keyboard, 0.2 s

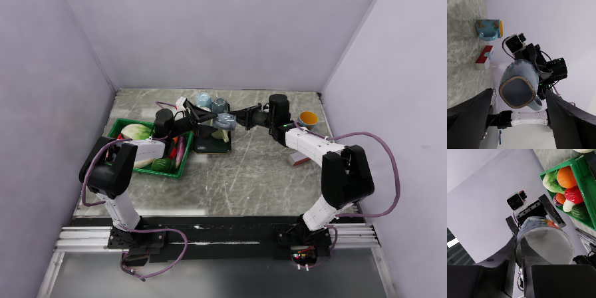R 44 619 529, -79 31 53, -2 85 -53, 8. L -24 643 509, 87 2 49, 1 -100 1, 82. Camera 863, 2 86 51, 100 -2 0

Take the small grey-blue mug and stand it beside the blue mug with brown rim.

R> d19 f10 w13 i1 q1 l7 x8 L> a1 f7 w6 q2 j6 z6
